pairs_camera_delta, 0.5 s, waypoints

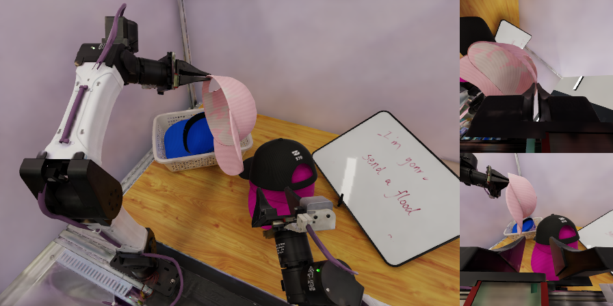R 93 83 519, -12 -88 46, 98 -4 18, 56. L -62 -182 595, 84 -4 54, 3 -99 -12, 3. Camera 732, -1 -68 -73

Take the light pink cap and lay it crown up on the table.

R: position x=-24 y=-11 z=-8 rotation rx=+3.0 ry=-1.5 rz=-2.9 grip=-1 | L: position x=+1 y=-7 z=-11 rotation rx=-5.1 ry=+4.1 rz=-5.8 grip=-3
